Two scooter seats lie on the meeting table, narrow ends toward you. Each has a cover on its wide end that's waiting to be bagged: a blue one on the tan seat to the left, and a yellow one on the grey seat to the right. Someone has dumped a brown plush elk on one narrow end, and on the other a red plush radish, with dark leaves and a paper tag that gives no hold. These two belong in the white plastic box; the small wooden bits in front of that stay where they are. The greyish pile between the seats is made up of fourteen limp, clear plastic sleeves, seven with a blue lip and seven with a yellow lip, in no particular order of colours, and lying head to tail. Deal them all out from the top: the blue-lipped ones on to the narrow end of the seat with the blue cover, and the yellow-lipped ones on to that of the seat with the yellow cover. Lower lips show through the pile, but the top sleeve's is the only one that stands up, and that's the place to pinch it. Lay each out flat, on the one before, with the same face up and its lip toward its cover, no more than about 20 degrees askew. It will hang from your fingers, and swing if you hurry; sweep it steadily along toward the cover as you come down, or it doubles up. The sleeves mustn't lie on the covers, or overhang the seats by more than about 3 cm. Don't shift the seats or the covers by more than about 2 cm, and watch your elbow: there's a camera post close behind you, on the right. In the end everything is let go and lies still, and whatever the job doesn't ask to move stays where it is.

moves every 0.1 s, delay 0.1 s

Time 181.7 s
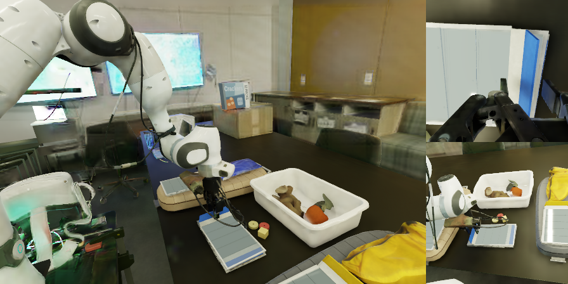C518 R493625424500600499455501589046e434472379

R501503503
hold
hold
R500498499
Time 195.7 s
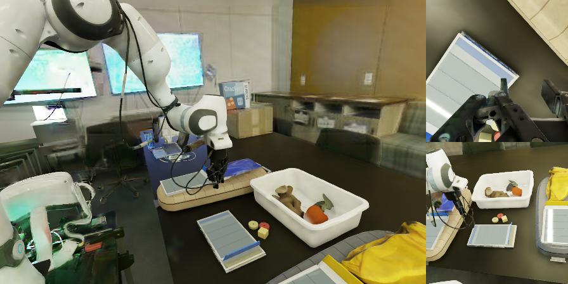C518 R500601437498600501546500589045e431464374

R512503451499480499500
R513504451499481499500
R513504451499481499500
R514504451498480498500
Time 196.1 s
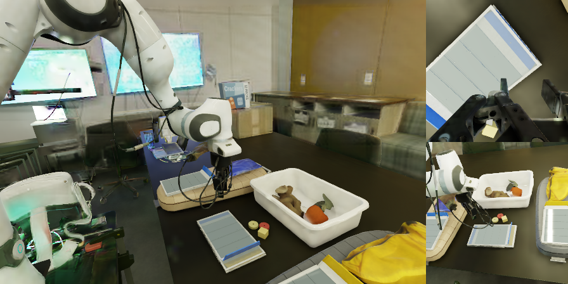C518 R503603424498600501529499596045e434461368

R513504452498480498500
R513504452498480499500
R513504453499480499500
R514504452499480499500
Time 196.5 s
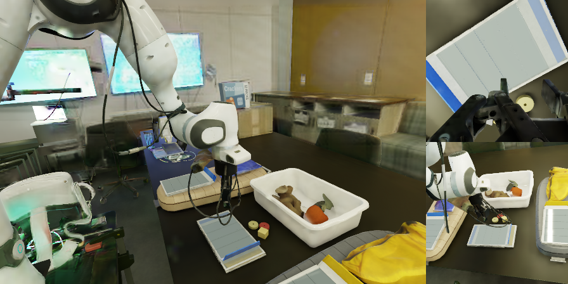C518 R507605410499600501511499599045e437459362

R515504452499480499500
R515505452499480499500
R515507453499480499500
R514510454499480499500
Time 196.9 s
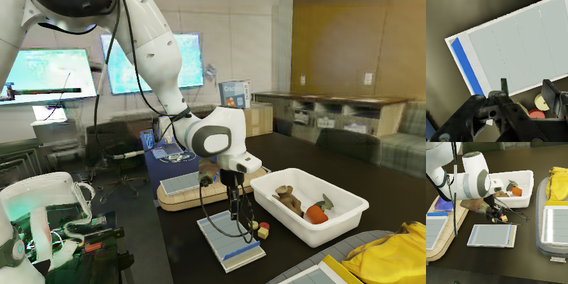C518 R511607396498600501493499600045e440458355

R513516457498480499500
R513523460498481499500
R511531470499482499500
R510536480499483499500
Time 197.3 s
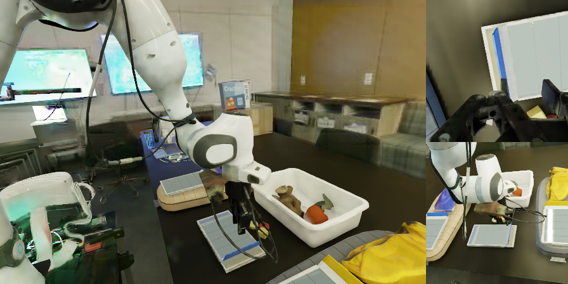C518 R513610383498600501475499597045e444459350

R508536487499485499500
R508528493499489499500
R509524497499492499500
R511521498499494499500
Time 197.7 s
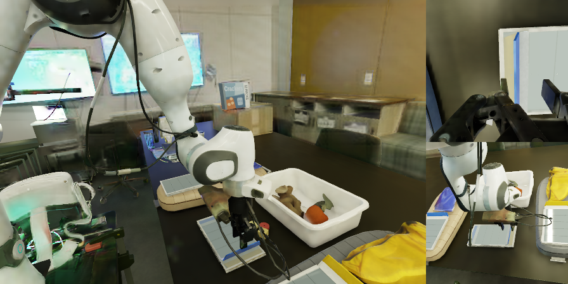C518 R513618379499600501464499593045e448463348

R512520499499495499500
R512520498499496499500
R513520498498496499500
R513520497498497499500
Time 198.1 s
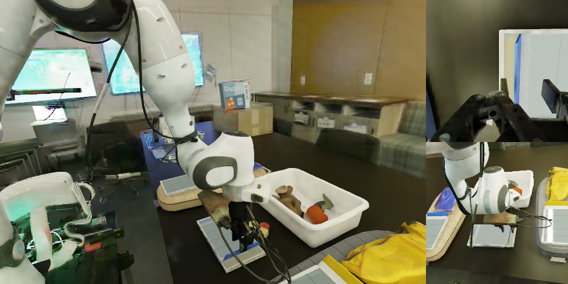C518 R512621380499600501462498592045e450465349

R513520497498497499500
R513519497499497499500
R513516497498497499500
R512513497498497499500
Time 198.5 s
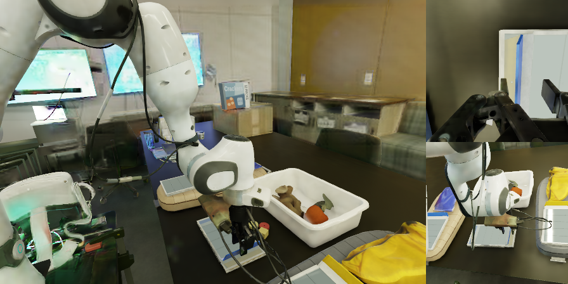C518 R512624380498600501461498592045e451467349

R512511497498497499500
R512509497498497499500
R512509496498497499500
R512509496498497499500
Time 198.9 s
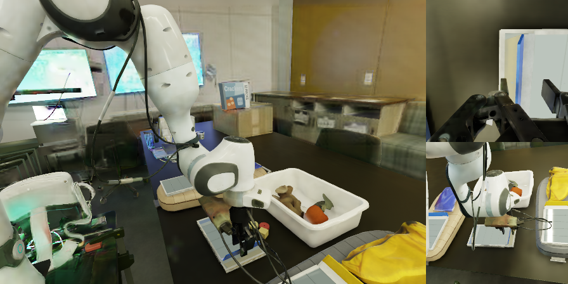C518 R513625380498600501460498592045e452468350

R510509496
R507507496
R504504497
R502501499
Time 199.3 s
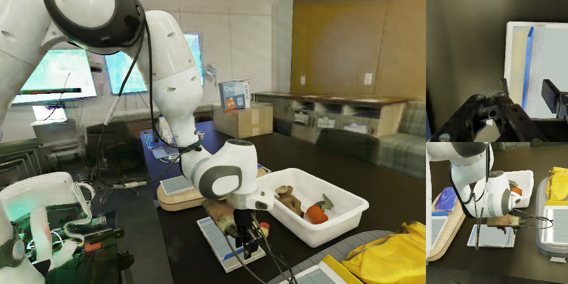C518 R515627379499600500458500591045e453470350

hold
R499497500
R498497500
R497498500
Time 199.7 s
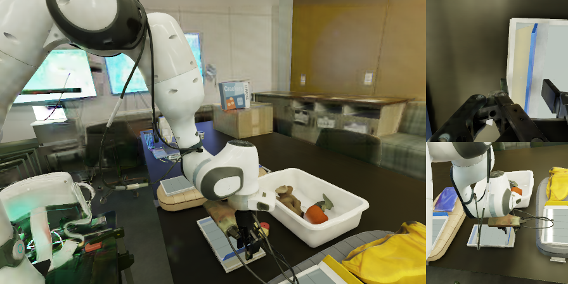C518 R516628379500600500458500591045e454471350

R497498500
R497498500
R497498500
R497498500
R497498499
R497498500500501500460
R498498500500501500460
R498499500500501500460
R498500499500501500467
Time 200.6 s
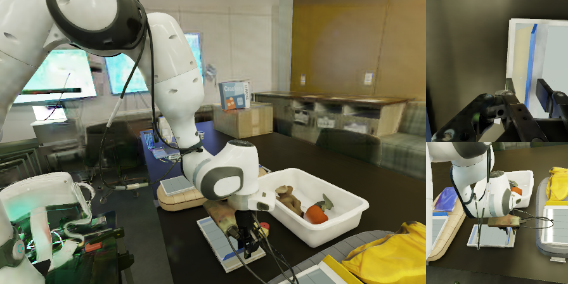C518 R516628379499600500458500591027e454471350

R498499499500501500477
R498499499500501500488
R498492499
R498485499
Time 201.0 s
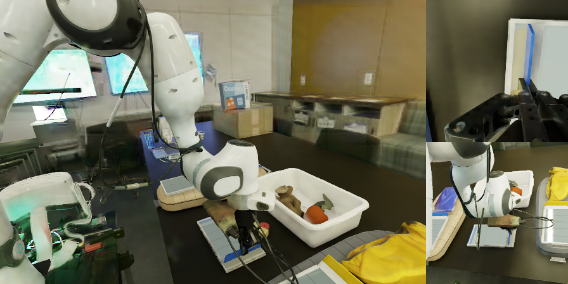C518 R516627379499600500458500591004e453471350

R499469499
R499456499
R498441499
R497430499
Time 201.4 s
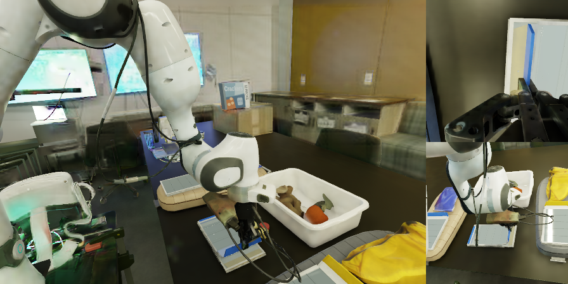C518 R517620379500600499458501591004e450466349

R495424499
R494422499
R493426499
R494431499
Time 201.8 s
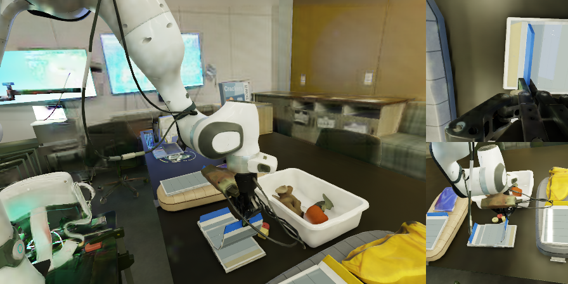C518 R517599379500600497458502591004e440454345

R494454499
R495475500503500501496
R496492501503500501496
R498500503503500501496
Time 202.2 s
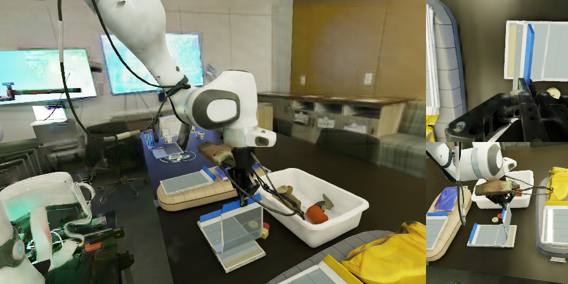C518 R516584378500600497459503591004e431446342

R499502504503499501496
R501501504503499501496
R503500504503499500496
R503500502
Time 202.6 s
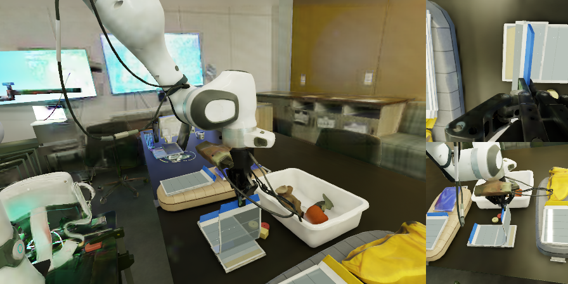C518 R515584378499600498459501591004e430446342

R503500502
R503500502
R503500502
R503500502
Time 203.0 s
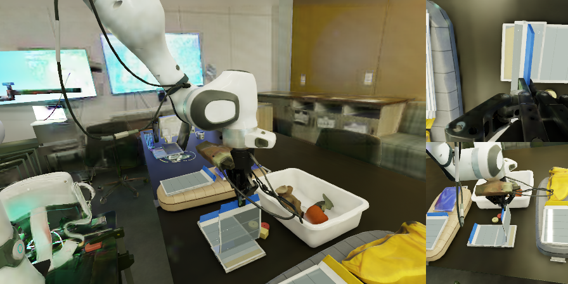C518 R515584379499600499459500591004e431446341

R503500502
R503501501
R499492503500497500496
R496483505500494501496
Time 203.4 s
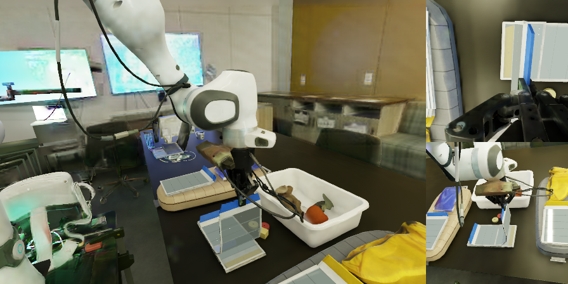C518 R515584379499600500458500591004e430446341

R491467509501489502496
R485453511501485503496
R480441511500482504496
R476434511499480504496
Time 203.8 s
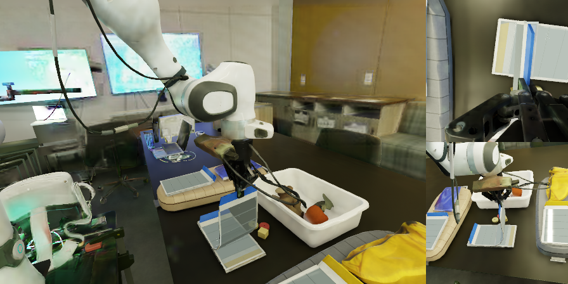C518 R514578383499600502448498585004e427444340

R472434513499479504496
R469437515499479504496
R465447517499480504496
R463456519499481504496
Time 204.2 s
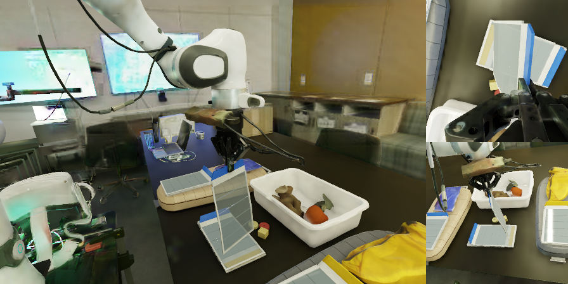C518 R507560389497600502431496572004e416438338

R461468521499483505496
R460476523499484505496
R459483524499484504496
R459488524499484504496
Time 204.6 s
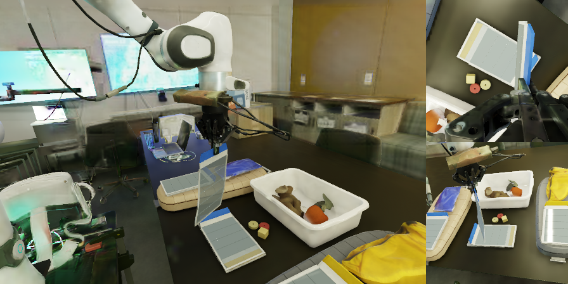C518 R498551397493600502419494558004e409436338

R458491523499484504496
R457492521499484504496
R456493521499485503496
R456493521499485503496
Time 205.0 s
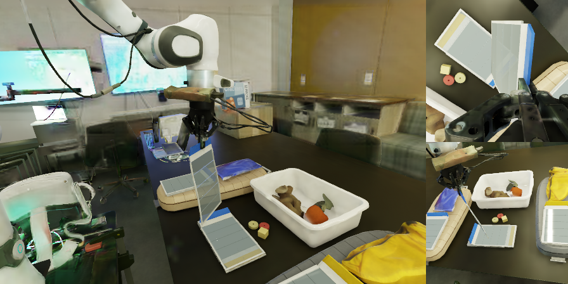C518 R487549407490600501410491543004e405435339

R456493521499485503496
R456492520499484503496
R457492520499484503496
R458492520499485503496
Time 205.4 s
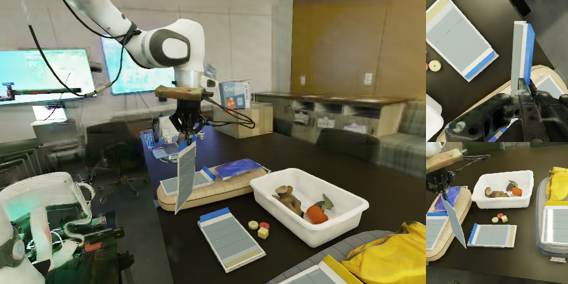C518 R475548416488599500405489528004e403435340

R459492520499485503496
R459492520499485503496
R459492521498485503496
R460491522498484503496
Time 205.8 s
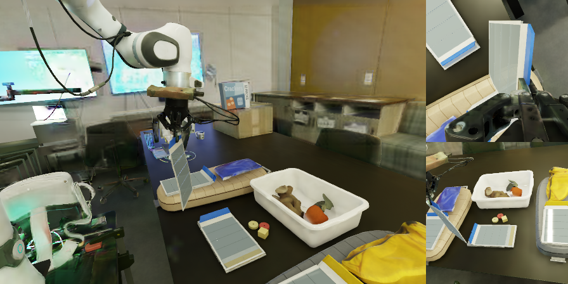C518 R464548425486599499402486511004e401435341

R461491523498484503496
R462490525499484503496
R463491526499485504496
R464492527499485504496
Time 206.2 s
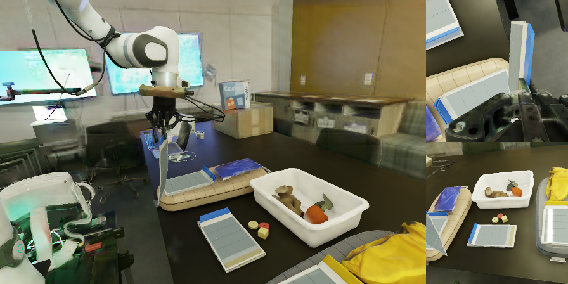C518 R452547433486599497401485495004e399435343

R465493529499485504496
R465494530498484504496
R466496532498484504496
R468499533498484504496
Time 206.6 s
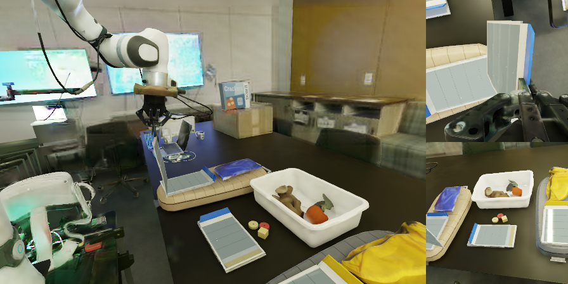C518 R440546442484599496404484478004e399436345

R475505535498484504496
R482510536497484503496
R496519536497488501496
R507525536497493499496
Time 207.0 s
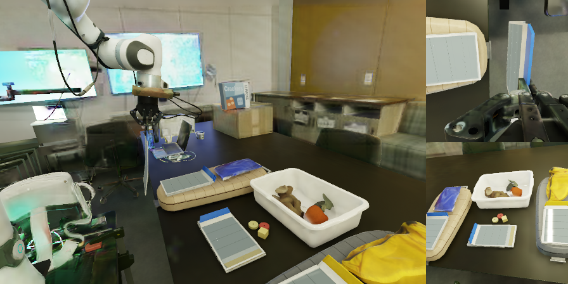C518 R431548452481598495409481463004e403438351

R519531533497497498496
R527534531498499497496
R533535528499501496496
R536536526499502495496
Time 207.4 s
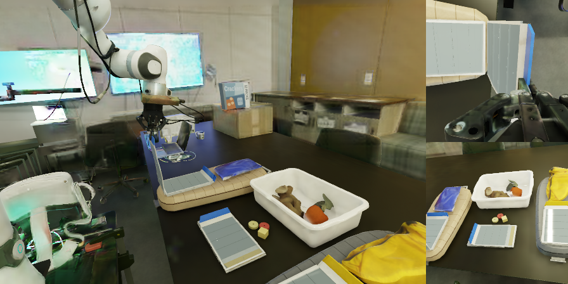C518 R434556460482598494412481458004e412443359

R537536523499503494496
R536537522499503494496
R536537521499502494496
R536536521499502494496
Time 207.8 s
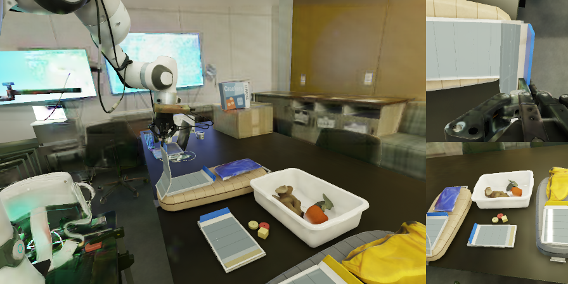C518 R443566465484599495411483458004e420450365

R537536522499502494496
R538535522500502493496
R539536522500502493496
R539537522499502493496
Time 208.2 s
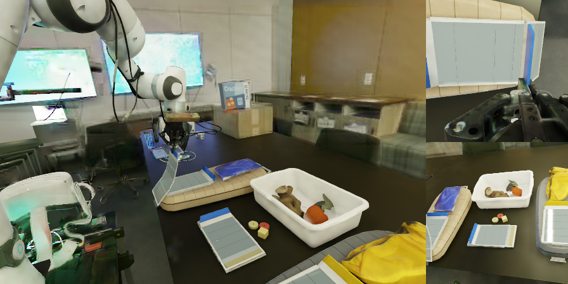C518 R453575470487599497411486457004e426457370

R539537522499502493496
R539538522499502493496
R539538522500502493496
R539539522500502493496
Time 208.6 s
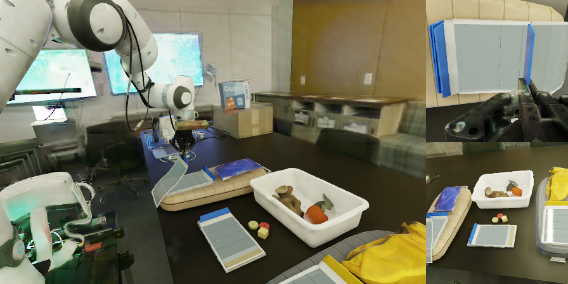C518 R462585474489599498410489458004e431465375

R540539522500501493496
R541539523500501493496
R539537522500500493496
R536534521499500493496
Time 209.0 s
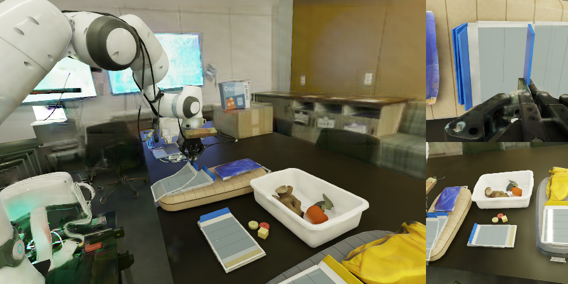C518 R471594478492600499409492460004e435474380

R531530518499499493496
R522522514499499494496
R519518512499498494496
R518516511499498494496
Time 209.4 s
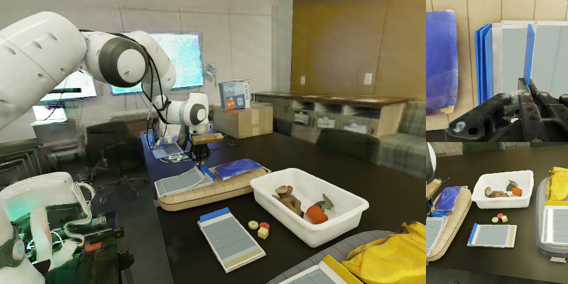C518 R478601482494600500408495460004e438483383

R518515509498498494496
R517516508498499494496
R515516507498499495496
R514515506498499495496
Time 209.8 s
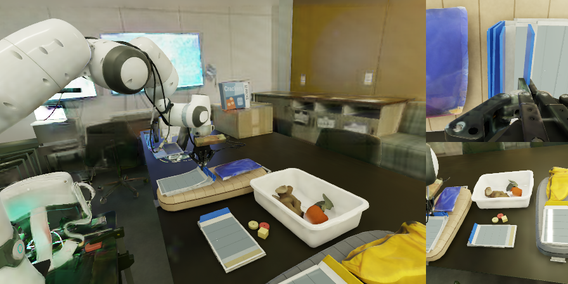C518 R481603484495600501408496460004e438486384

R514515505498498495496
R514514505497498495496
R512512504497498495496
R509511502497498495496
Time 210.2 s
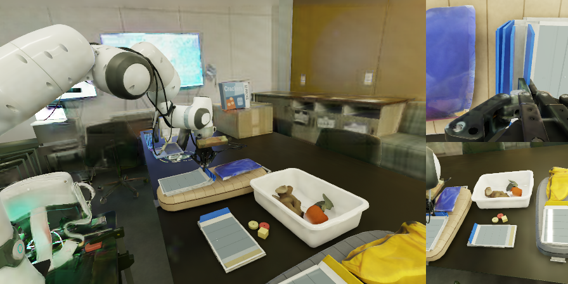C518 R483606485496600502408497460004e439489385

R507509501497499495496
R506508500497499495496
R506507500497499495496
R506507500497499495496
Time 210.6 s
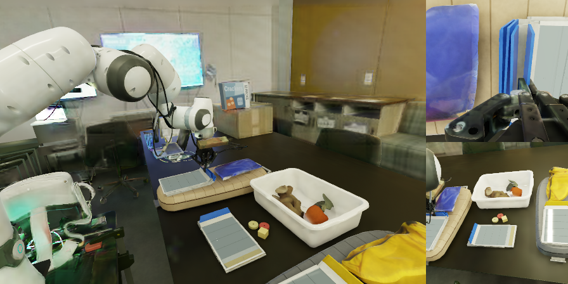C518 R484606485496600502408497460004e439491386

R505506500497499496496
R503505499498500498496
R502503499
R502501498
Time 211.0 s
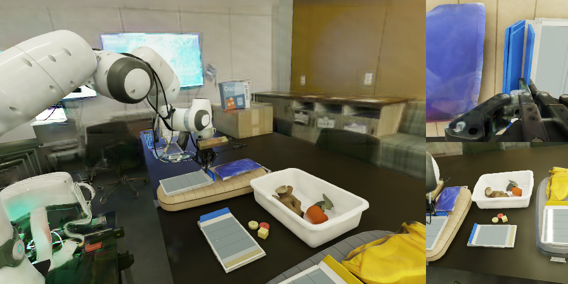C518 R485608486500600501409500458004e438492387

R501499497
R500498497
R499499498
R499499498
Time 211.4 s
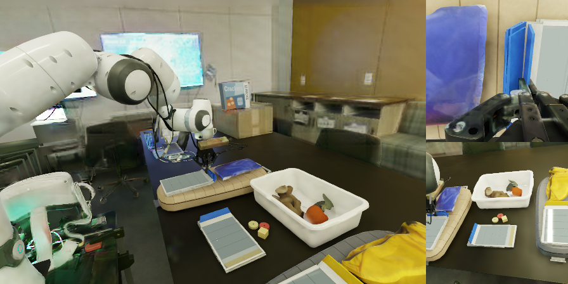C518 R486608486500600500409500459004e438493387

R499499498
R499499499
R499499499
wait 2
R499499499499500500520
R499498499499500500520
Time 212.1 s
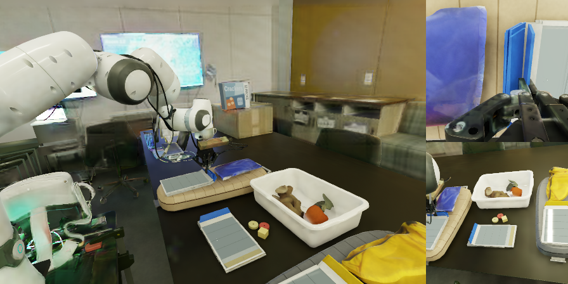C518 R486608486500600500409500459004e438493387

R499488499500500500519
R498477501500500500509
R499466496500507500522
R499459490500514500522
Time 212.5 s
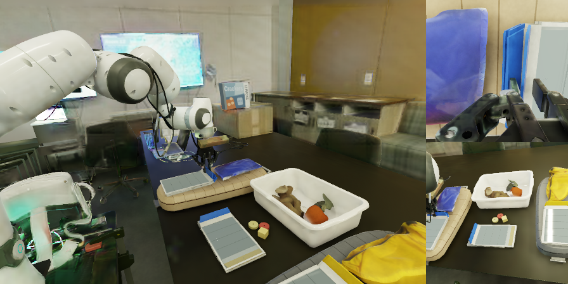C518 R486606486500600499409500460024e438491387

R500467476500521501521
R498479462500524501512
R497494452500526502500
R497503448501527502500
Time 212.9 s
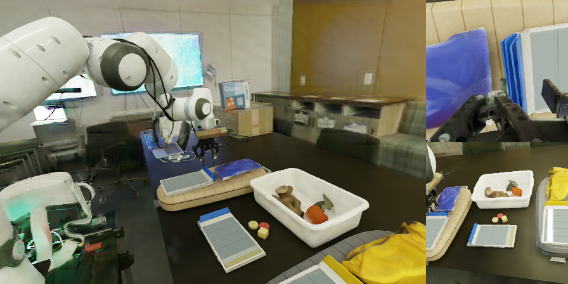C518 R489596481502600498402501478046e438484384

R497508448502527501500
R497509449503528501500
R497508450503528501500
R497507450503528500500
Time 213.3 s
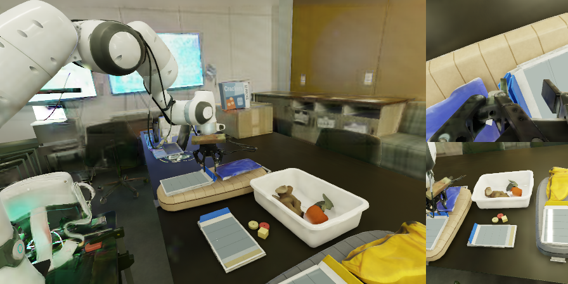C518 R490600468500600497400500505046e438476379

R497506451503528500500
R497505451503528500500
R497505451503528500500
R498505452503529500500
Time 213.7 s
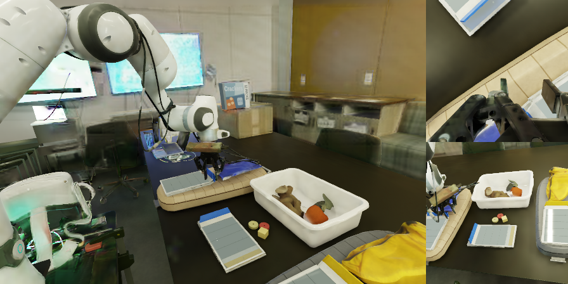C518 R492603455500600496405501532046e438471375

R499506452504529500500
R499506453504529499500
R499509454503529499500
R499512455503529499500
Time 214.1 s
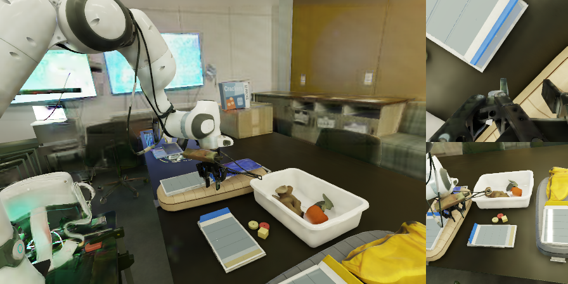C518 R493607441499600497418501557046e437467372

R499518460503528499500
R499523464503528499500
R498527473503527499500
R498529482503525499500
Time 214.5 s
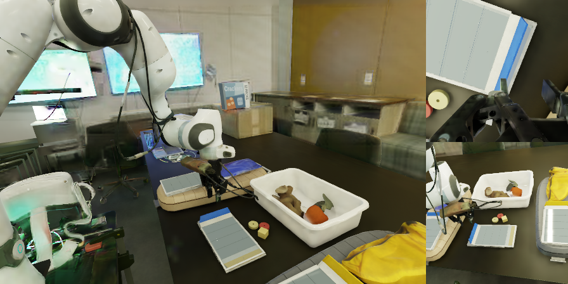C518 R494613430499600497436502577046e438466370

R499528490503521499500
R499521495503515498500
R500518498503510498500
R501515500503507498500
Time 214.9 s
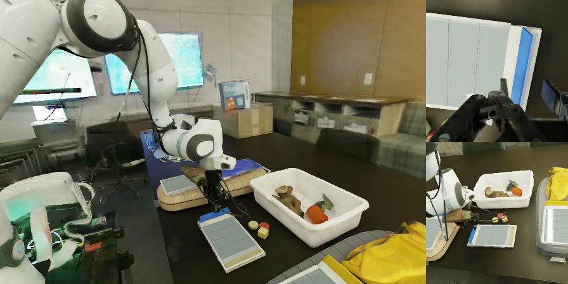C518 R493620426498600497451501587046e439469372

R502514500502506498500
R503514500502505498500
R504513501502505498500
R504513502502504498500
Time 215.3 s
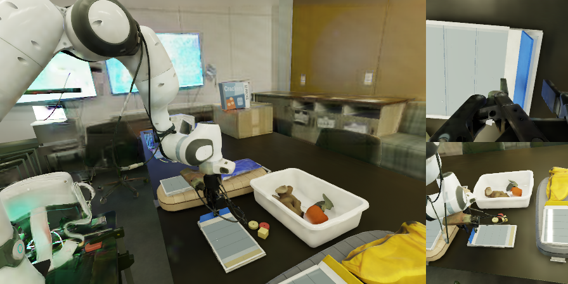C518 R492624426498600498454501589046e440471373

R505513502502504498500
R506513502503504498500
R506510502503504498500
R506507502502503498500
